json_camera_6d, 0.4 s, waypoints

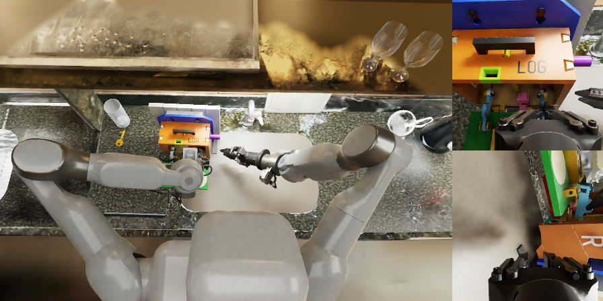R -9 8 1213, -77 -16 62, -45 -54 -70, 27. L -100 19 1128, 2 -21 98, 100 5 -1, 6. Camera 1217, 1 -33 -94
{"right": {"position": [-0.009, 0.008, 1.213], "rotation": [-0.448, 0.824, -0.348, -0.454, -0.545, -0.705], "gripper": 0.027}, "left": {"position": [-0.100, 0.019, 1.128], "rotation": [0.043, -0.975, -0.216, 0.999, 0.047, -0.012], "gripper": 0.006}}

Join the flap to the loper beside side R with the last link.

{"right": {"position": [-0.009, 0.009, 1.213], "rotation": [-0.447, 0.824, -0.348, -0.455, -0.544, -0.705], "gripper": 0.028}, "left": {"position": [-0.103, 0.022, 1.129], "rotation": [0.047, -0.977, -0.209, 0.999, 0.049, -0.006], "gripper": 0.004}}
